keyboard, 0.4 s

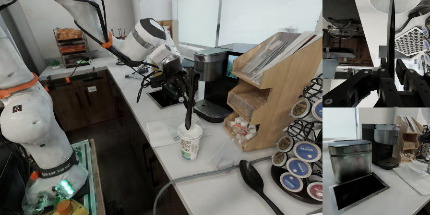R 73 244 446, 28 55 -79, 94 1 34, 20. Camera 480, -4 49 87, 100 8 0

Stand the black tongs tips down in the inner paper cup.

> f48 x20
